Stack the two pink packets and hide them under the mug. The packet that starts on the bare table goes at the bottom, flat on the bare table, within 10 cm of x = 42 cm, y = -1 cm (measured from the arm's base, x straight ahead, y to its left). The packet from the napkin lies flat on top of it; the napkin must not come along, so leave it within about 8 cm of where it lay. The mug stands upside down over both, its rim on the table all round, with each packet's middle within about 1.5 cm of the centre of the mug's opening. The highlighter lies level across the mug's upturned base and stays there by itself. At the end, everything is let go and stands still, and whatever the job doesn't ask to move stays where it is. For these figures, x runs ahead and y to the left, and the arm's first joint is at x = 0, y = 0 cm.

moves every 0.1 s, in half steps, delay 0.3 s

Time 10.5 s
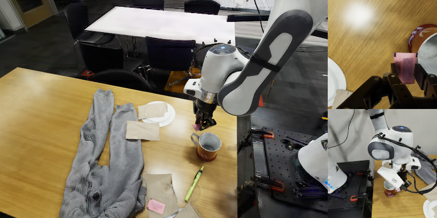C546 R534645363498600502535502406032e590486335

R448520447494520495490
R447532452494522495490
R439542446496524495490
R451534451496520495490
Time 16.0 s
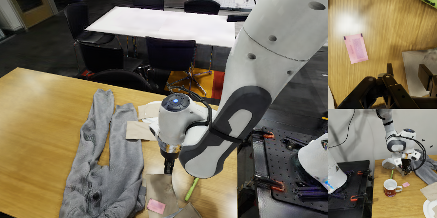C546 R502661325499600500485499401044e568504314

R464476434501514497500
R465480436501514497500
R467482443501514497500
R467486450501514497500
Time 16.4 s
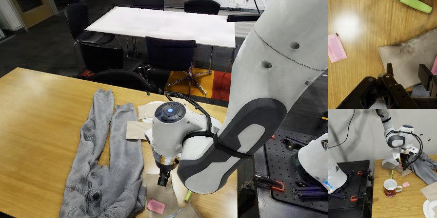C546 R499659314499600499477499403044e569503308

R469488455501514497500
R471492463502512499500
R474496471504508499500
R479500481503506497500
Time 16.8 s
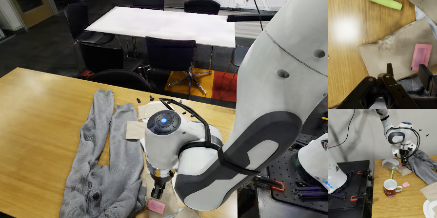C546 R495656305499600499470499405044e570503303

R480502483503506497500
R481502485503506497500
R480502483504506499500
R479502481504508499500
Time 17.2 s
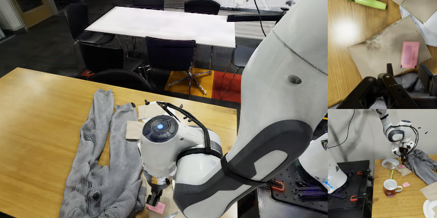C546 R494655300499600499466499406044e571503300

R479502479504508499500
R480502483501506497500
R482502491
R484504497
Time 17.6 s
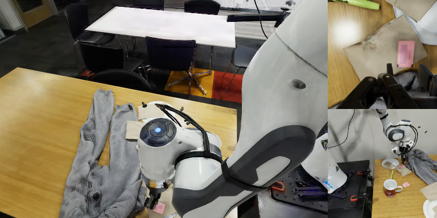C546 R493655298499600499462499407044e571504299

R487504498
R487504498
R487504498
R489502497
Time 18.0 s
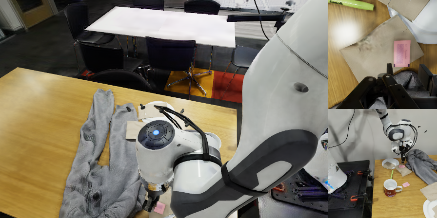C546 R492655297499600499460499408044e570504298

R491502497
R495502497
hold
hold
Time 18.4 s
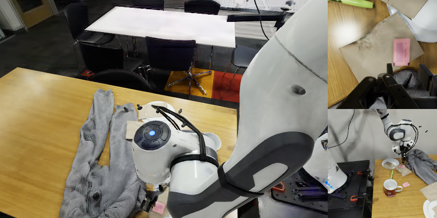C546 R491655297500600499460499408044e570505297

hold
hold
hold
hold
